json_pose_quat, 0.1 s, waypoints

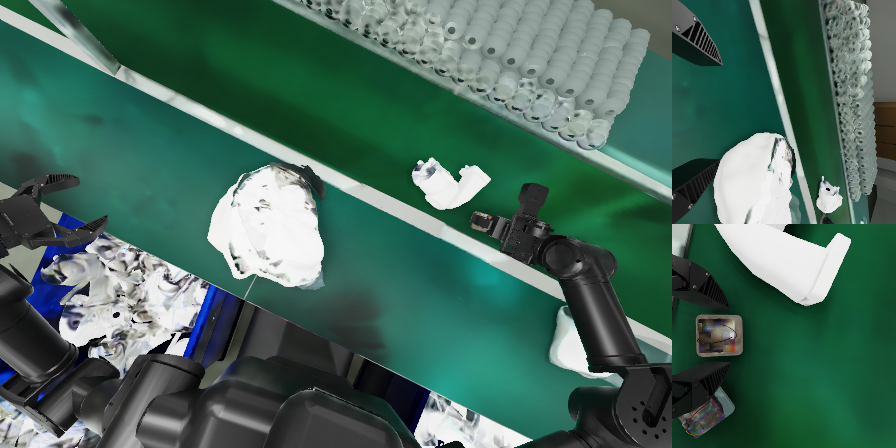R 560 -355 25, 34 2 -94, 7 -100 0, 60. L 263 533 215, 70 -43 -57, -52 -86 2, 94. Camera 277 92 880, 15 -5 -99, 33 -94 9
{"right": {"position": [0.560, -0.355, 0.025], "rotation": [0.005, -0.984, -0.036, -0.174], "gripper": 0.060}, "left": {"position": [0.263, 0.533, 0.215], "rotation": [0.132, 0.855, -0.233, 0.444], "gripper": 0.094}}

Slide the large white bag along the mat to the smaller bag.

{"right": {"position": [0.560, -0.356, 0.025], "rotation": [0.004, -0.984, -0.032, -0.175]}}
